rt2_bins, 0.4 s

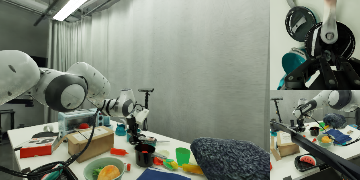R 843 214 90, 37 10 -93, -89 -26 -38, 21. Camera 192 -406 429, 72 69 -3, 69 -72 1

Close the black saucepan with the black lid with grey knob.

0 128 128 128 128 128 128 255
